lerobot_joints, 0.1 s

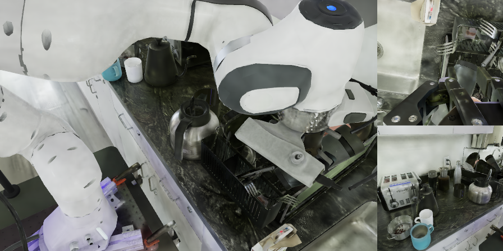R joints 8 -25 -44 -127 -12 116 -41, 389 -308 297, 19 1 -98, -18 98 -3, 33. Camera 21 -498 775, 38 59 -71, 85 -53 0
{"j1.pos": 8.4, "j2.pos": -24.9, "j3.pos": -43.7, "j4.pos": -126.8, "j5.pos": -12.2, "j6.pos": 116.4, "j7.pos": -41.2, "grip.pos": 37}

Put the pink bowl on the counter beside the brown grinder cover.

{"j1.pos": 8.9, "j2.pos": -32.5, "j3.pos": -40.0, "j4.pos": -133.9, "j5.pos": -13.2, "j6.pos": 122.9, "j7.pos": -41.3, "grip.pos": 38}
